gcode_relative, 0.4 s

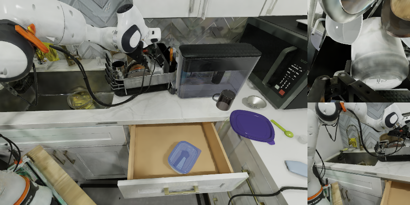R 804 -51 138, 48 -14 -86, 28 96 1, 83. Camera 171 -476 566, 58 41 -70, 58 -81 0

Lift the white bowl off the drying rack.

G91 G1 X-19.1 Y-14.1 Z67.2 A0.2 B-0.2 C-1.2 S42.6
